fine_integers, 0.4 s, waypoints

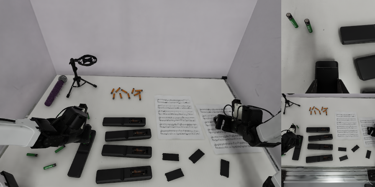R 378 -401 32, 81 5 -58, 5 99 16, 94. L 274 234 67, 67 -10 -74, -10 -99 4, 30. Camera -176 7 670, 76 0 -65, 1 -100 2
37828,-40083,3170,1450,21880,1430,9360,27421,23382,6688,28574,-1203,10993,3050

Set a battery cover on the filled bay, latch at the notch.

37852,-40071,3210,1443,21867,1437,9360,27332,23296,4670,29064,-1494,10486,2538
